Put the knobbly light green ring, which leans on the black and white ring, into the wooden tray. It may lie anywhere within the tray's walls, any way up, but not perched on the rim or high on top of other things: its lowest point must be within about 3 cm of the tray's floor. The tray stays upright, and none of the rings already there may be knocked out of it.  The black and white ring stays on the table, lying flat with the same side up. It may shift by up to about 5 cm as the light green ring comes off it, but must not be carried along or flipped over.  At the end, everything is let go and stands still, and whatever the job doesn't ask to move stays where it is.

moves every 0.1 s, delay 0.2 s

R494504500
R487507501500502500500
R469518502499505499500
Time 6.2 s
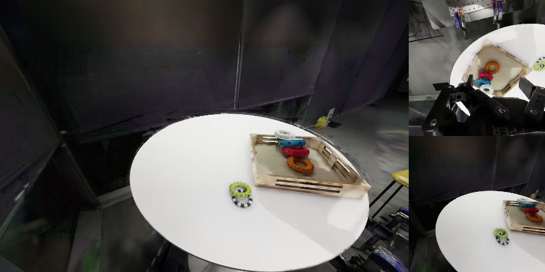C529 R610516323497599516405502467088e679461212

R451528503498509499500
R435539504497513499500
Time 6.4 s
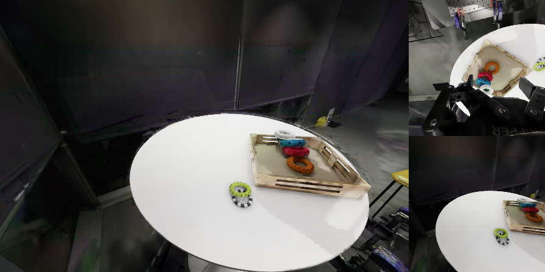C529 R609516323498599516405503468088e679460213

R427545506495516498500
R423548508494520498500
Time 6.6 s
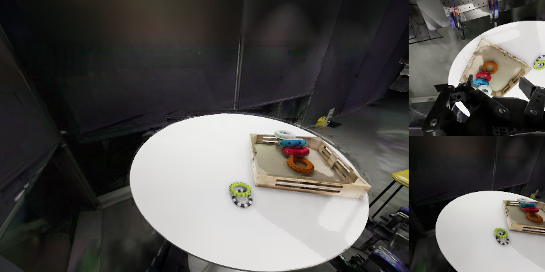C529 R602520323499599516404503472088e676457215

R421546510493522498500
R419546512492524498500
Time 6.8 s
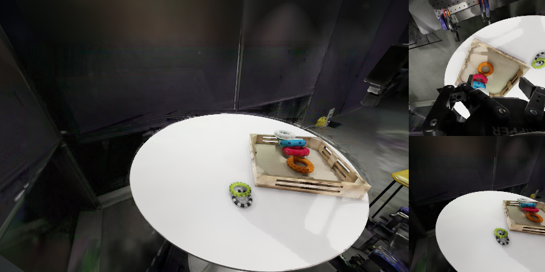C529 R592528322501599515402504479088e670453221

R417546513491524499500
R417547513491524499500
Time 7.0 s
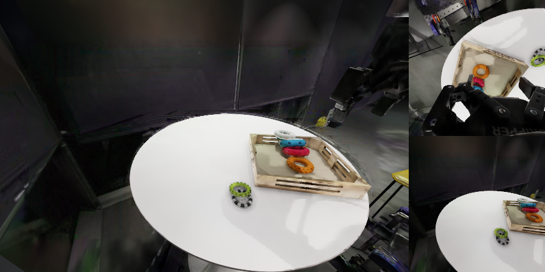C529 R582535322504599513401506490088e663448229

R417548514492524498500
R417550514493523498500
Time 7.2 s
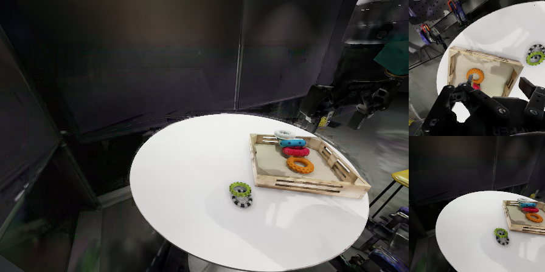C529 R571543323506599509400506502088e654444240

R416552514493522499500
R417554513493520500500
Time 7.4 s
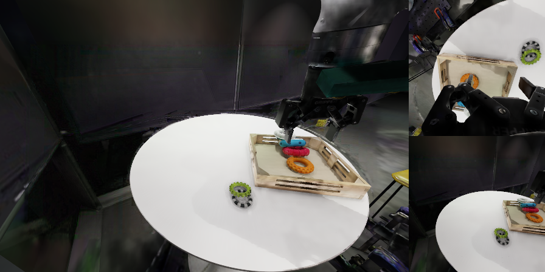C529 R561550323509599506401508513088e647443253

R418555513493518500500
R427552511494512500500
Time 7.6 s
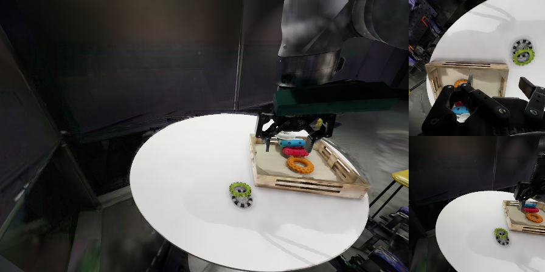C529 R550557324511599503403510523088e640444269

R436548509495508500500
R454536508497505499500
